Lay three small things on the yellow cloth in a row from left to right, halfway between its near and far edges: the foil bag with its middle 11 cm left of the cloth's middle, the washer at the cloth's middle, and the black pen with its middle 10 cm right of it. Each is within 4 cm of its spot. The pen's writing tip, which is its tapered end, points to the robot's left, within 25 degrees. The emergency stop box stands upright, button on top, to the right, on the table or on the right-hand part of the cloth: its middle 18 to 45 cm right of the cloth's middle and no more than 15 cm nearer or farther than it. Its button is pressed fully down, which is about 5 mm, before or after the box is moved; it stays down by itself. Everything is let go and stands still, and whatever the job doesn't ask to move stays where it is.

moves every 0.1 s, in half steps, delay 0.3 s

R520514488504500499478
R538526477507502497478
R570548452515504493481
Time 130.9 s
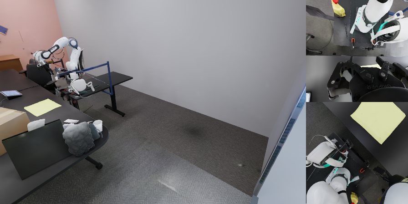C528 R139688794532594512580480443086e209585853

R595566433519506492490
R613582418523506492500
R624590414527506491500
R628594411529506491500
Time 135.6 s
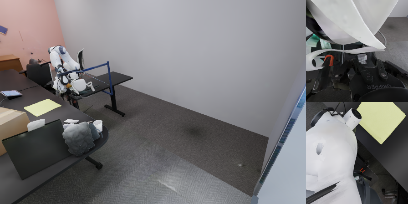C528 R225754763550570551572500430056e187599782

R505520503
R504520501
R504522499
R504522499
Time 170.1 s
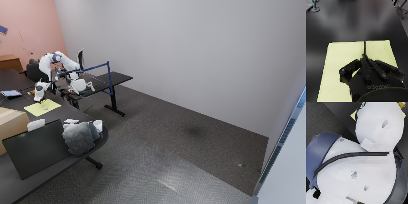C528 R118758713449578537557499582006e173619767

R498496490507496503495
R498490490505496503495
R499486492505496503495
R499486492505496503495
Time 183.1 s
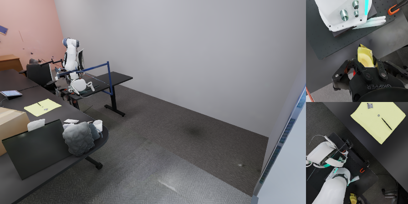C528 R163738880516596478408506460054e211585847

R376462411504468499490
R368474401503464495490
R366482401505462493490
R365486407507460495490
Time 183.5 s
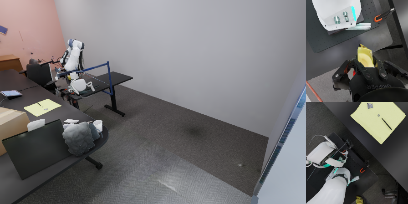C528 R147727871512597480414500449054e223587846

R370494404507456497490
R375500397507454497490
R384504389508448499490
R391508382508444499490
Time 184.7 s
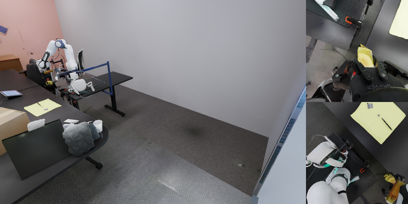C528 R100727808520598496480500402054e176584828

R439524345503438495490
R440524342505438493490
R442528352505440493490
R443534358504444491490
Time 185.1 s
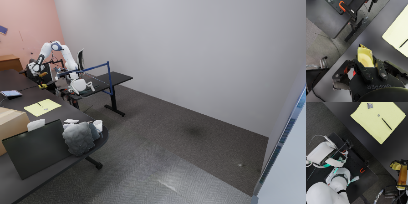C528 R091731784518598503514500401054e167590811

R449542377504452491490
R452550395504458491490
R458554418502468491490
R466556435502474491490
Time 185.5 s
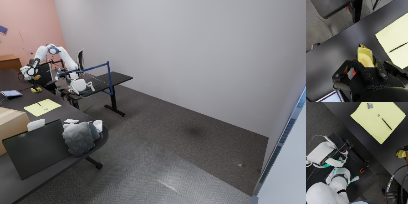C528 R085736761517598510543501410054e160599797

R472552456502482491490
R476548470501488492490
R481538483501494494490
R484530491499498494490
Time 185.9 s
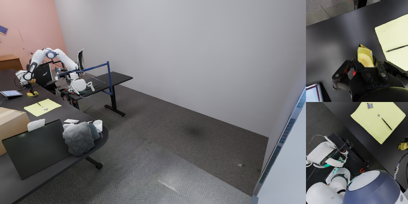C528 R081746749517598514558502418054e154609787

R487520496
R489514496
R489508498
R491506498
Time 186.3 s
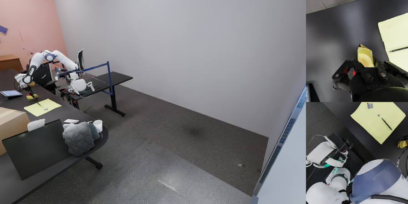C528 R080753747518597516561502421054e151615784

R491500496
R491498498
R491498498
R491498498
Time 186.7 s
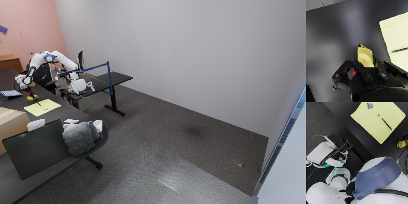C528 R080755747519597516561501421054e149617783

R491498498
R491498498
R492498499
R494498499
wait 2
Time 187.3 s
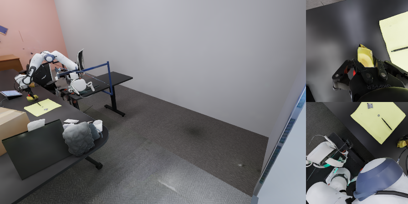C528 R079755747519597515560500420054e149617784

hold
R504498501
R504498501
R504498501
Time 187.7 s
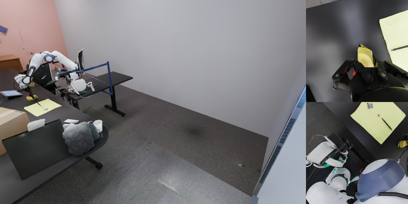C528 R079755746520597514560500420054e148617784

R504498501
R504498501
R504498501
R504498501
R502498502
R503498504
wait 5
R500498502502500500523
R500498502502500500523
R500476502502500500523
R496454501500500502515
R494430499499502504507
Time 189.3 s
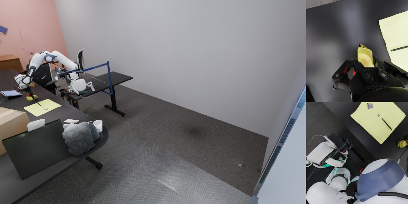C528 R079755747520597515560500420062e148616784

R492416501
R488422502496502509500
R486432503494502511500
R482452503490502514500
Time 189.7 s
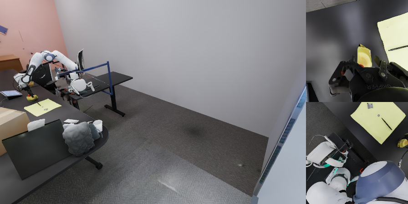C528 R078748746519597515561500421077e150614786

R480466504489504518500
R472480501486502523500
R467490500482502526500
R469496500484502523500
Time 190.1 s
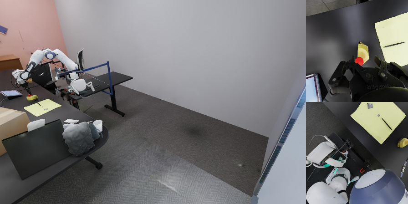C528 R075738745515598511561500421077e152609789

R474500501484500521500
R482500501486500515500
R493500503489500508500
R496500503493500505500
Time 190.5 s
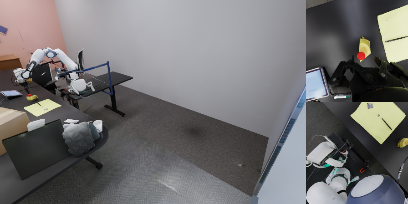C528 R069737744504600505560501420077e154606791

R498500502493500503500
R498500502493500503500
R498500502493500503500
R498500502494500503500
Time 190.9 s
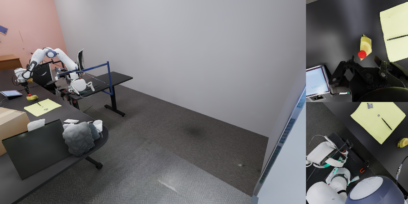C528 R069737744502600504560502420077e154605791

hold
hold
hold
hold
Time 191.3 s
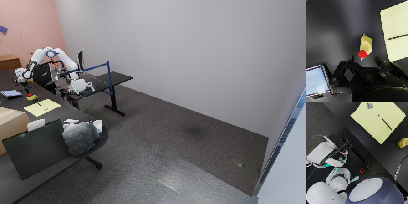C528 R068737744500600501560501420077e154605792

hold
hold
hold
R499506496500500500460
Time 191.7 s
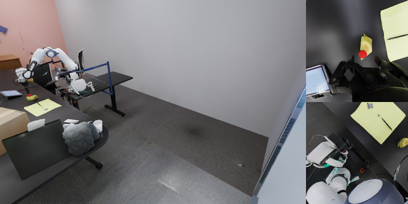C528 R068736744500600501560500420077e155605792

R497508494500500500460
R495512495500500500460
R493516495500500500460
R493518495500500500460
R493522497500500500460
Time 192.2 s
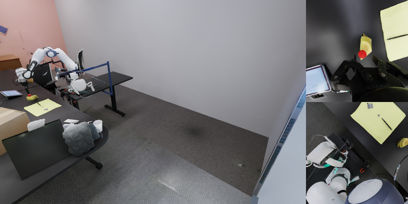C528 R069737744500600500560500420055e154605792

R491524498500500500463
R491526498500500500472
R491526498502500500481
R491526498502500500489
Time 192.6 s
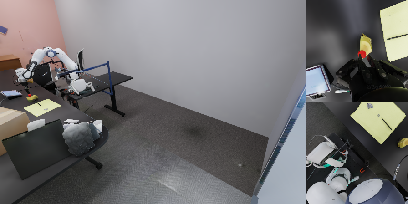C528 R069738743500600500560500420020e154605792

R491526496
R491526496
R491528498
R493532497
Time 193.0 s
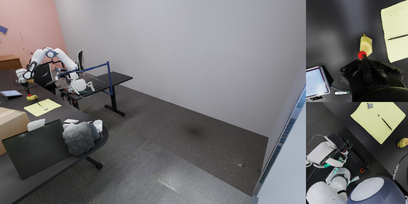C528 R069740744500600500560500420001e153606792

R496536501
R498544502
R501548504
R503552506
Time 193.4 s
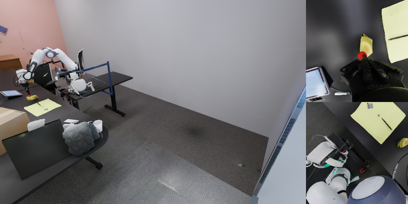C528 R069741744500600500560500420001e153606791

R505556507
R506560509
R508562509
R500500500500500500500
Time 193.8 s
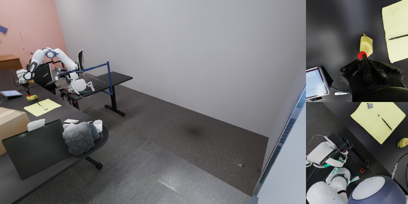C528 R069742744499600499560499420001e153606791

hold
hold
hold
R502508502
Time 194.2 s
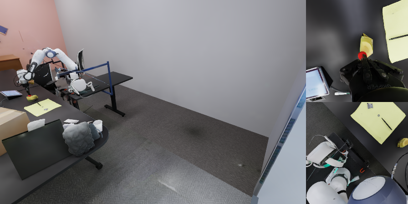C528 R069742744499600499560499420001e153606791

R503514504
R505522505
R507528507
R507532507
R510538508
R512544510
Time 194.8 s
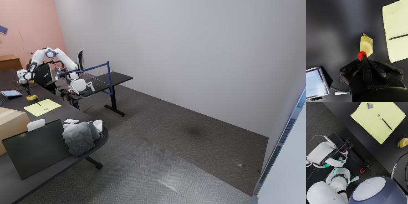C528 R069742743499600498560499420001e153606792

R512550510
R514554512
R514554512
R514554512
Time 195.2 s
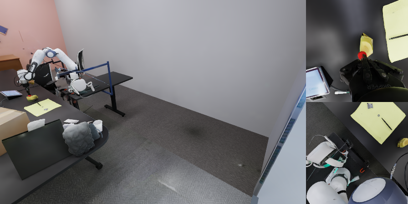C528 R069742743498600497560499420001e153606792

R514554512
R514554512
R514554512505500495500
R514554512505500495500
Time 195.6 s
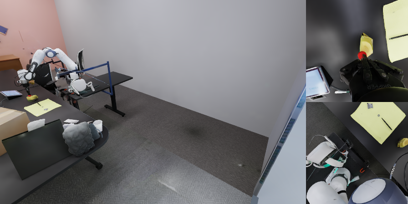C528 R069742743497600496560499420001e153606792

R514554512505500495500
R514554512505500495500
R514556512505500495500
R514558512505500495500
R515562514505500495500
R517564513505500495500
R517568513505500495500
R519572515505500495500
R519572515505500495500
R519572515505500495500
R519572515505500495500
R519572515505500495500
R519572515505500495500
R519572515505500495500
R519572515505500495500
R519572515505500495500
R514532512507500495540
R510494510507500495540
R508454513507500495540
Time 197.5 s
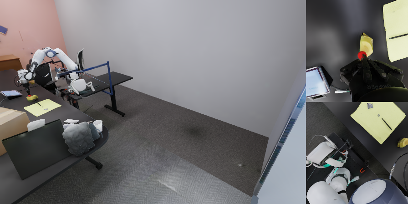C528 R069742743497600496560498420001e153606793

R507416515507500495540
R509388525507500497540
R514376534506502497540
R526386550506504499540
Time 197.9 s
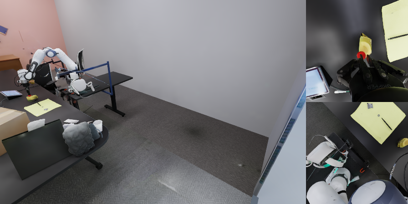C528 R070739743498600496561498421029e154603795

R538400562507504497540
R543420565507504497532
R542430563507504497524
R539444554507504497516
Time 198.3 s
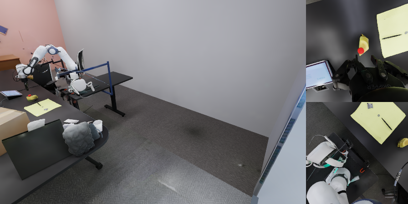C528 R070721747498600495562498421063e160596802

R533454547508504499508
R525472534508504499500
R517486525508504499500
R512494518507504497500
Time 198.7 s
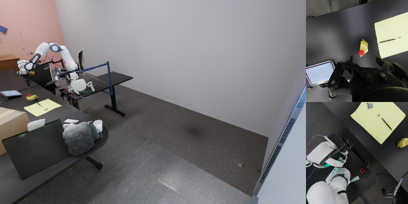C528 R074711754498600496562498421087e166590809

R507498515507506497500
R505500513507506497500
R504498511506504499500
R501498508506504499500
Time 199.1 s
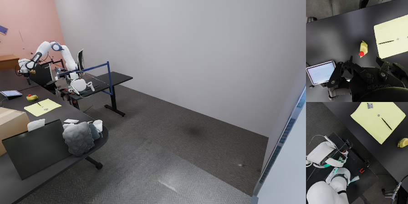C528 R076710755498600496562498421087e169589811

R501496504
hold
R498496498
R498498498
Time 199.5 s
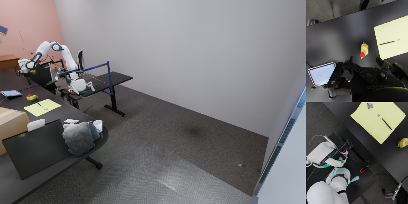C528 R077710757499600499560499420087e169589811

R496498499
R496500499
R496500499
hold
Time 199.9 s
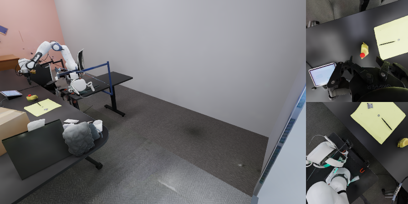C528 R077709757499600499560500420087e169589811

hold
hold
hold
hold
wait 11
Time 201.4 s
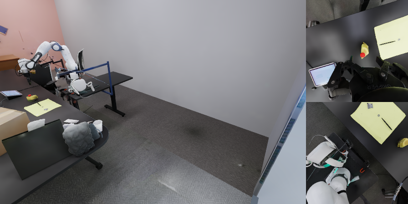C528 R076710757499600499560500420087e169589811

hold
hold
hold
hold
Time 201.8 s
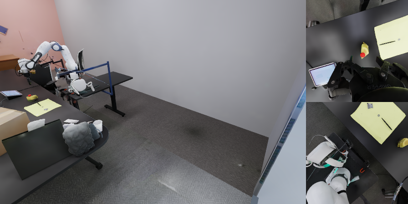C528 R076710757499600499560500420087e169589811

hold
hold
hold
hold
